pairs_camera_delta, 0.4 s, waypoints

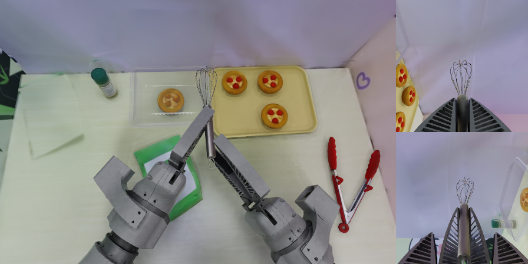R 36 33 423, -62 -76 21, -6 31 95, 80. L 14 -28 442, 53 -80 29, 6 -30 -95, 16. Camera 625, 6 -30 -95

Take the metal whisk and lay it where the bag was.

R: position x=+29 y=+31 z=-19 rotation rx=+0.0 ry=-0.1 rz=-0.2 grip=+1 | L: grip=-16
